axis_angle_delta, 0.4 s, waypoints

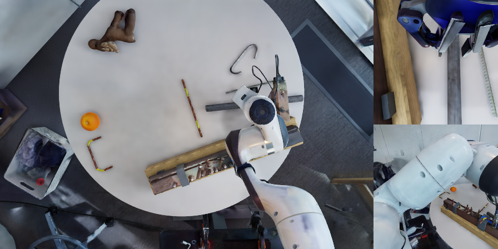R 699 -22 28, 1 -17 -99, 99 13 -2, 46. Camera 757 231 1100, -13 1 -99, 1 -100 -1

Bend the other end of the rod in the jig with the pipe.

position: 0.4 0.0 -1.0; rotation: 0.13 -0.97 -0.20 0.9; gripper: 4.6
